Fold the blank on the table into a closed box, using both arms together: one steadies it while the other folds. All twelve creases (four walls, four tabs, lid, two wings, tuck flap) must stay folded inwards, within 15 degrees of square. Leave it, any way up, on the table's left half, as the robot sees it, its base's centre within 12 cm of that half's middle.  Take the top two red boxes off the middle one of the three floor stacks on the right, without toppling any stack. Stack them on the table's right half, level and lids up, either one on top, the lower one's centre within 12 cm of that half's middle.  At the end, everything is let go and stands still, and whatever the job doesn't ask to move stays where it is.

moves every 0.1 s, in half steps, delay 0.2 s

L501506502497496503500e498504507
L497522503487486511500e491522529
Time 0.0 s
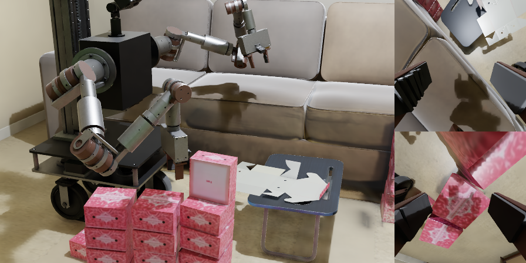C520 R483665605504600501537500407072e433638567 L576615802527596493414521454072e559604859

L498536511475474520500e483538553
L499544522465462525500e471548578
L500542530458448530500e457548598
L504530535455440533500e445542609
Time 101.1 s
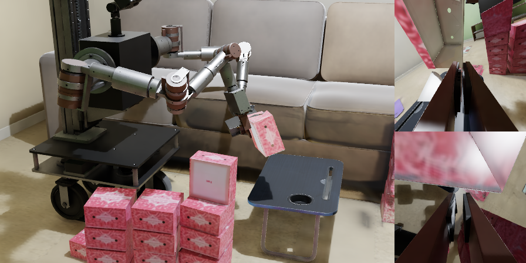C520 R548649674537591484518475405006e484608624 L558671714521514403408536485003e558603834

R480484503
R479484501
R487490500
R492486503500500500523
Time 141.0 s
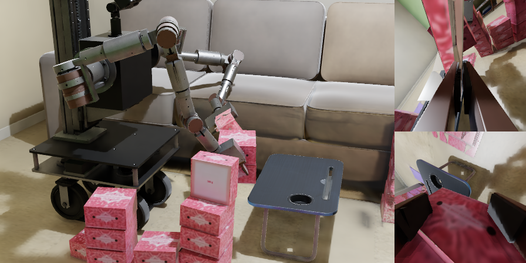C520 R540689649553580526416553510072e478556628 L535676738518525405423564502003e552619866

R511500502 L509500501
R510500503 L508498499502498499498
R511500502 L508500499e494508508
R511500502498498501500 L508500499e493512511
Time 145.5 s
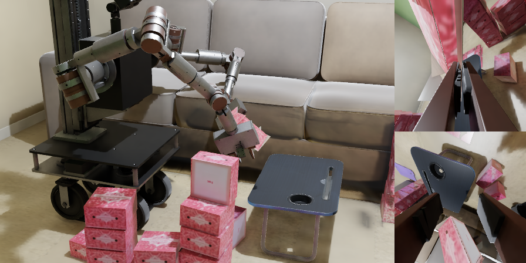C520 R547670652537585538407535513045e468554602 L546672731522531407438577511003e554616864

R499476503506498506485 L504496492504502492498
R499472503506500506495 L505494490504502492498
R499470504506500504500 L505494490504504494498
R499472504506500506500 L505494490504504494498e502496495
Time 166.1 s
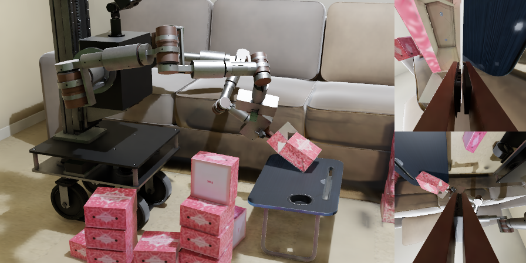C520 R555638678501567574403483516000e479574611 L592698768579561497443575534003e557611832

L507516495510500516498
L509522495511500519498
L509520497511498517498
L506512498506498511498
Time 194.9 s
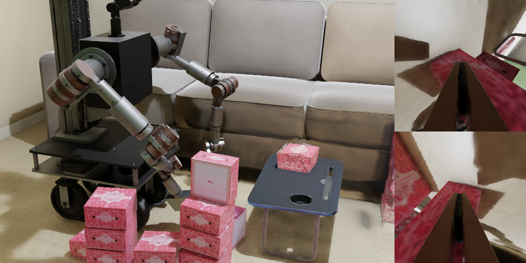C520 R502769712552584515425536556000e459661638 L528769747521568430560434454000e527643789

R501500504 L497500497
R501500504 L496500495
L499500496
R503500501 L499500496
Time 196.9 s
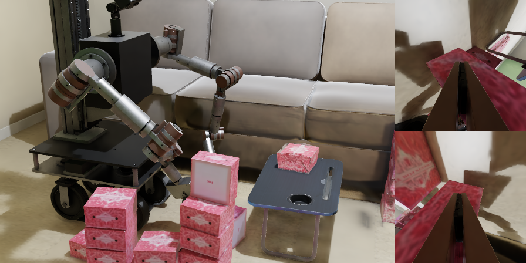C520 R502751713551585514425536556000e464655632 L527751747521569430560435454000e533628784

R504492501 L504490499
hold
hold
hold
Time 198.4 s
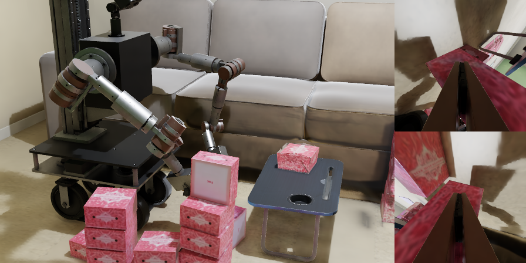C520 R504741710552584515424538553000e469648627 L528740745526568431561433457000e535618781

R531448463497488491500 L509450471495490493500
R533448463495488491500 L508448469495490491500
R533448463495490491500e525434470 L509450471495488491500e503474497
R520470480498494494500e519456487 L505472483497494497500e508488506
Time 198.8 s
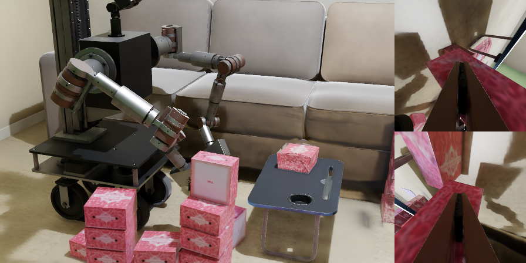C520 R510730702556581516422545544000e473639620 L531729739536563431560428465000e534612779

R509490495 L500492494
hold
hold
hold
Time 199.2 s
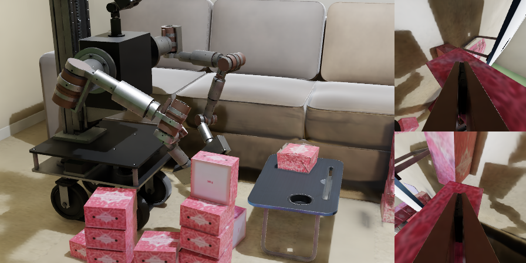C520 R513726699557580517422547542000e475632617 L532725737539562432559426467000e534609778

R509496495499498498500 L504496492497498499500
R519494489499496496500 L512494487497496497500
R524492485499496496500 L514494486499496496500
R524492485499496496500 L514494485499496496500
R517494489e511474502 L509496488e512506515
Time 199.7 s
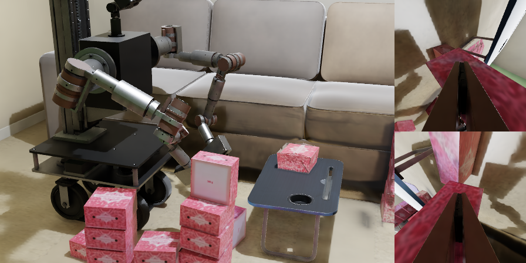C520 R516726697558579517422549539000e476630615 L534725735542560432559425470000e534609779

R515494488501498496500e514470503 L509494488497498497500e515506518
R521492488498496494500 L514494486497496497500
R524492485499496496500 L514494485499496496500
R524492485499496496500 L514492485
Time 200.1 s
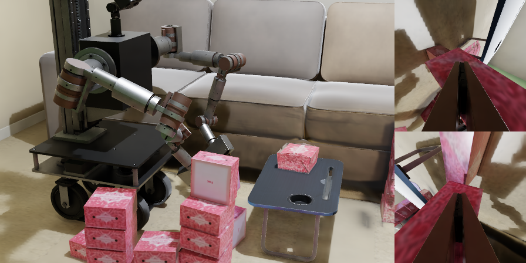C520 R520725694560578518423551537000e477626614 L538723732545558432557423472000e535609780

R517494489 L507496489497498499500e507504508
R516494490499498498500 L509496490497498497500e508506510
R517494489501496496500e509474501 L511496490499496498500
R517494489e510474505 L510494488499496498500
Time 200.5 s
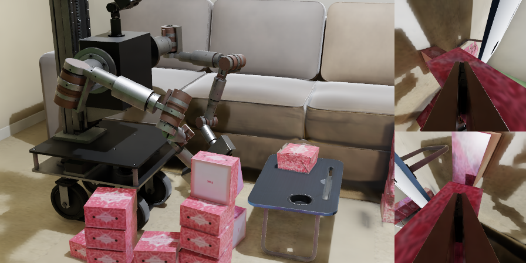C520 R524724691561577519423553535000e478623613 L540722730548556432556421475000e535609780

R516494490499496496500 L509494488
R514494493 L507496491499498496500
R513494493499498498500 L507496491e505508509
R511496494 L504498492e509506514
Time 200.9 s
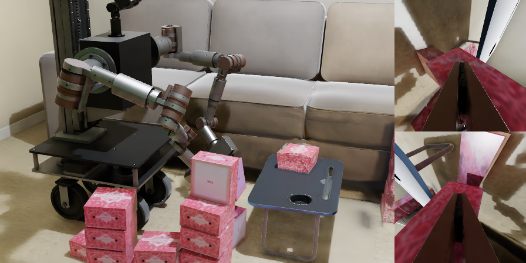C520 R528722689563575520423555533000e479619612 L543721728551554434555420477000e535609780

R509496495 L504498494497498499500
R509496495499498498500e506484506 L504496494
R509496495e507484508 L502498495
R509496497 L504498492
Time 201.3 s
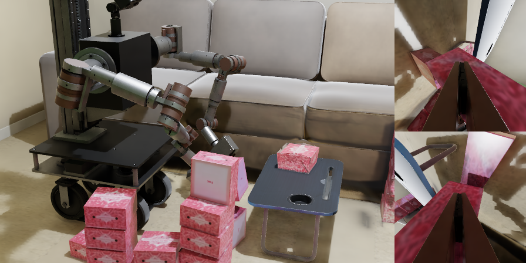C520 R529722687563575520423556531000e479618612 L544721727552553433554419478000e536610781

R508498497499498498500 L504498494499498498500
R506498498 L504496494
R505498496 L501498496
R506496498 L502498495e508506510
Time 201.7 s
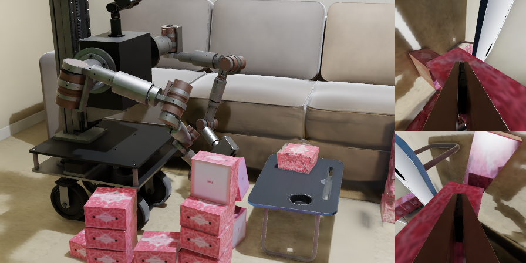C520 R531722686564574521424557530000e480616612 L545721726553553434554419478000e536610781

R506496498 L502498495e508506510
R506498498499498498500 L501498497497498499500
R504498499 L501498497
R504498499 L501500497
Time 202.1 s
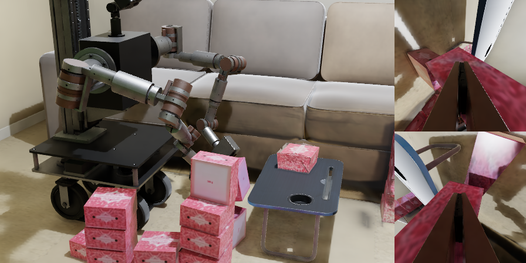C520 R532721685564574521424558529000e480615611 L546720725554552434553418479000e537610782

R504498499 L501500496
R504498499 L501498496
R504498499e505492507 L501498497
R504498499e505490507 L503498497499498498500
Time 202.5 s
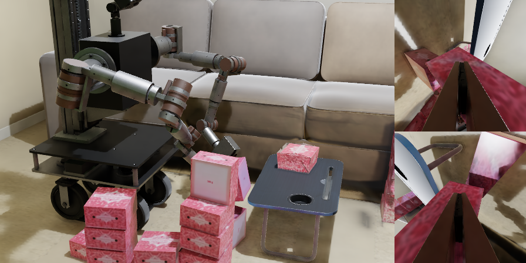C520 R533721685564574521424558529000e480614611 L546720725554552434553418480000e536611782

R504498501499498498500 L502498495
R504498501 L501498496
R504498499 Le507502508
Le507504508
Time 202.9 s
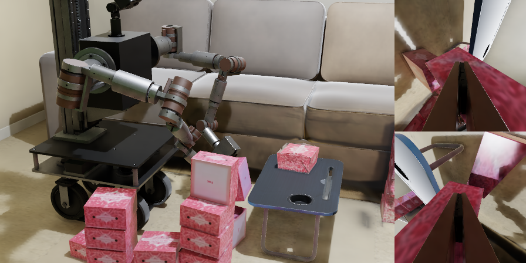C520 R534721684564574521424559528000e480613612 L547720724556551434553417480000e536611782

hold
hold
hold
hold
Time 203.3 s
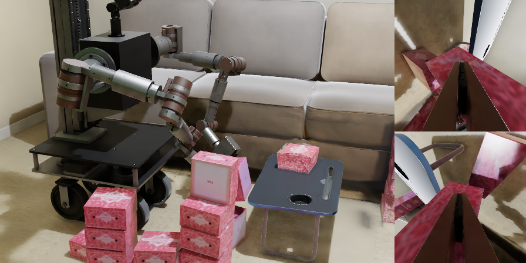C520 R534721684564573521424559528000e480613611 L547720724555551434553418480000e537611783

R510498499 L511500494
R521498494502498499500 L520500491500498500500
R520498495 L514498493
R518498496499498496500 L512496492499500498500
R520496495 L516494492499500498500
R514496497499500498500e505490509 L513496493499498498500
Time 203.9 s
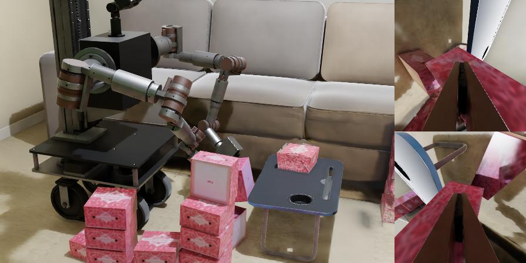C520 R538720682565573522424560527000e480612611 L550720723556551435553417481000e537611783

R514490497496500489500 L509490495497498492500
R514484497493498479500 L509486495495500487500
R511484500494498477500 L509486495497500486500
R511484500493498475500 L507484495496500484500
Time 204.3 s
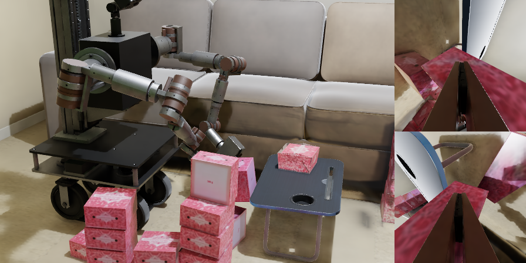C520 R542718681571567520430567524000e480614612 L553717722560546435548414483000e536611782

R508488499494500477500 L509484495495500485500
R506488500494500477500 L507488495495500485500
R507488502492498477500 L509488495495500485500
R507490502492498477500 L509490495495502485500
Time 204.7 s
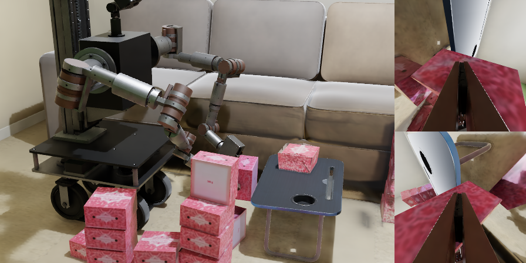C520 R544714680583553516444581520000e479620613 L556714721566536434537408487000e534615781

R510488499493500475500 L509488495496502482500e498526507
R508490499494500477500 L507488495496500484500e499526509
R501496504496500489500 L503496497497500492500
R497502503 L499500498
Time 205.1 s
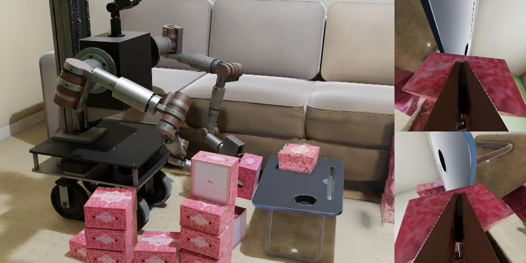C520 R547711679592538514460591514000e478626615 L558711720569525432525404490000e533619780

hold
hold
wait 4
R511496500500498494500 L507496495497500499500
R518492498498498488500 L516492492496500495500
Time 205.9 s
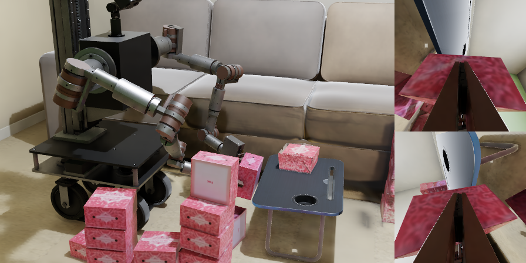C520 R547712679592537513461591513000e477628616 L558711720569525432524404490000e533620781

R518490496495498487500 L518490491497500492500
R518492498495498487500 L518492491497500492500
R510496499497500492500 L511496494
R508496499501500496500 L509496495
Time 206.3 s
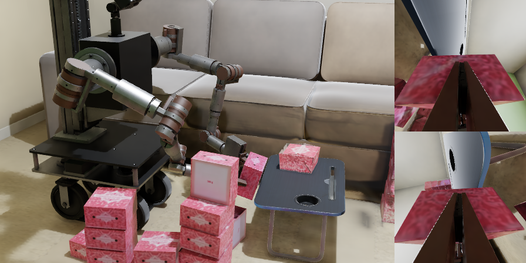C520 R551710678595528513470595510000e477630616 L562709718571519432520402492000e533621781

R515494499499500492500 L514494493499500496500e508504512
R515494499497500492500 L514492493e508506512
R511498500498498494500 L511496496499500496500
R512496498498498494500 L511496494
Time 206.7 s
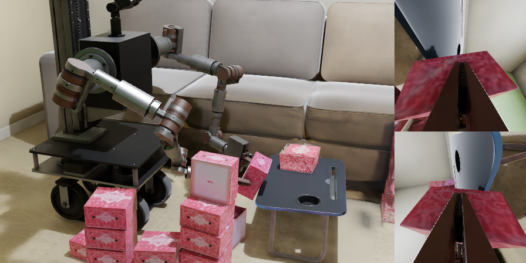C520 R554709677596524512475596509000e476631617 L565708717571518432518402493000e533621782

R510498499498500494500 L511498494
R508498499498500494500 L509498495499502498500
R507498502 L507498495
R509498501501500496500 L508498497499500498500
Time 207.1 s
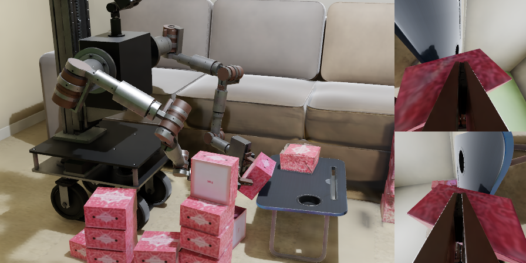C520 R556708676597519512480598508000e476633618 L568707716571516431515401494000e534622783

R508498499 L508498497
R504502501499498498500 L507500495
R507500502499498496500 L505500496499500498500
R506500500 L505500496
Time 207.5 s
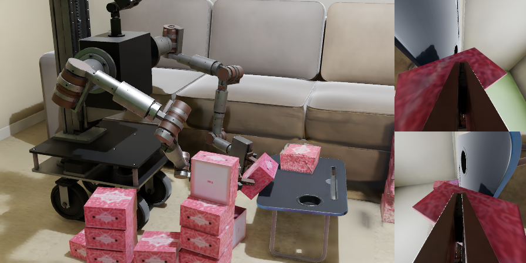C520 R558707675598517512482598507000e476634619 L570707716571515432515401494000e534622783

L503500497e505506509
R503498503499500498500 L501500497e505506509
R505498502 L501500497
R503500501499500498500 L503500497499502498500
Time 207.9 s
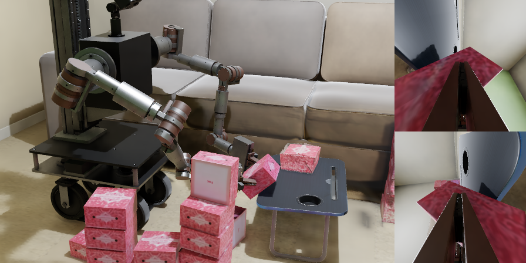C520 R560707675598515512484598507000e476634619 L571707716572514432514401495000e534623784

R503500501 L503500497
R503500503499498498500 L501500497
R504500501 L503500497
R504500501 L503500497
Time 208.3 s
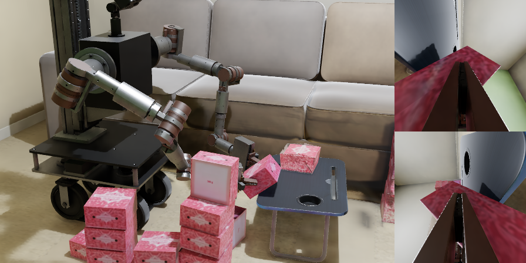C520 R561707675598514512485599506000e476634620 L572707715571513431513401495000e535623784

R503500501499500498500 L503500497
R503500501 L503500497499500498500
R503500503499500498500 L501500497
R503500503 L501500497
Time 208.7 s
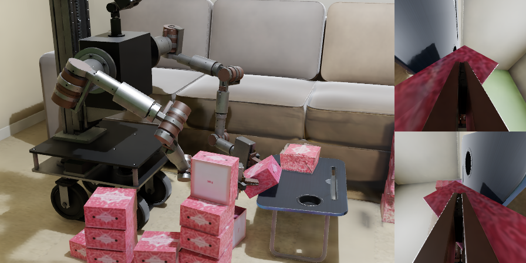C520 R562707674598513512487599505000e476635620 L573707715571513431513401495000e535623784

hold
hold
hold
hold
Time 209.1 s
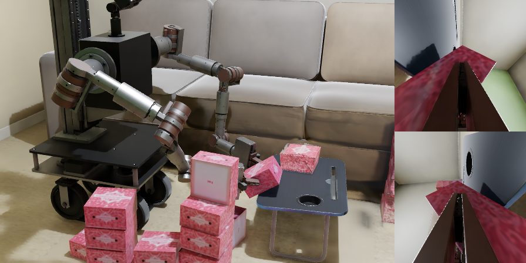C520 R562707674599512512487599505000e476634620 L573707715572512431512401495000e535622784

R503484503503498508500 L500484500503500508500
R505466502506498517500 L503468501506500517500
R516468498507498519500 L512470498507498519500
R525480498507498519500 L520482495507498519500
R526488495507500519500 L521492494506500521500
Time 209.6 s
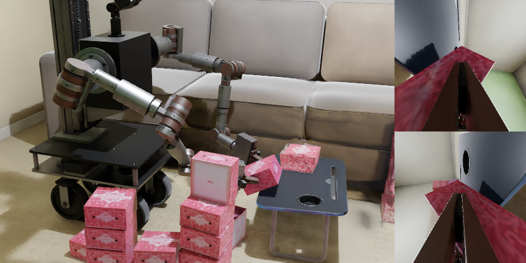C520 R563704675596523514476597508000e478627617 L574703715570523433522403491000e538614785

R528494496507500519500 L526496495505500520500
R520496497505500513500 L518496496502498512500
R520496497505500513500 L518498496503498514500
R525502498506498517500 L521502494505500520500
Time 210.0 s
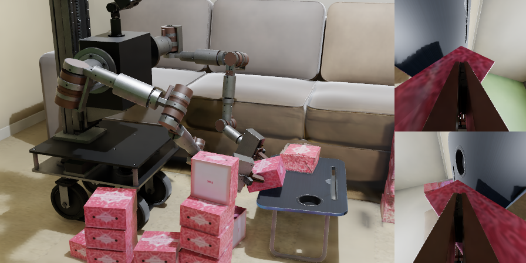C520 R568703674592535515463592512000e480618615 L578703714567534434535407487000e542604788

R520496497504500511500 L518496496504500511500
R520496495504500511500 L518498496504500511500e503476501
R525500498506498517500 L521502494504500518500
R520498497504500511500 L520496495502498512500
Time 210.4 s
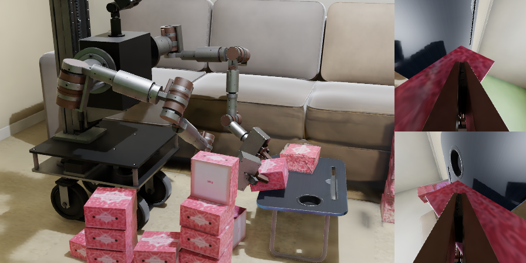C520 R572704673587546517452586515000e481613615 L582704714562545436548413485000e544599791

R520500497502500506500 L520500495502498506500
R522506496503500508500 L523506492502500506500
R524504496502500506500 L521504493502500506500
R518502498501500504500 L516504496
